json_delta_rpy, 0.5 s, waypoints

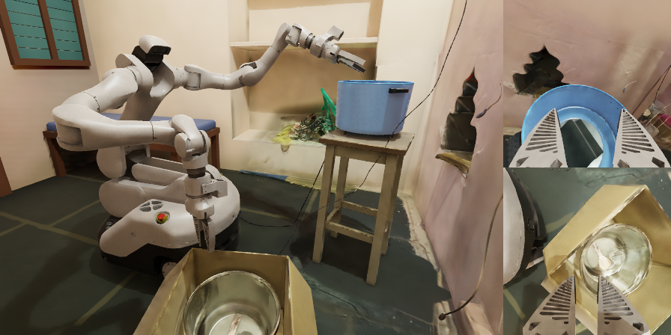R 403 -344 366, 8 -4 -100, 87 -48 9, 44. L 818 309 911, 90 -16 -41, -7 -97 24, 119. Camera 790 -981 899, -32 88 -34, 94 34 0

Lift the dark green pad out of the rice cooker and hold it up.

{"right": {"position": {"x": -1.1, "y": -0.1, "z": -0.8}, "rotation": {"roll": 0.0, "pitch": 0.1, "yaw": 0.0}, "grip": 0.38}, "left": {"position": {"x": 11.6, "y": -9.7, "z": -1.7}, "rotation": {"roll": -0.3, "pitch": 1.9, "yaw": 1.9}}}
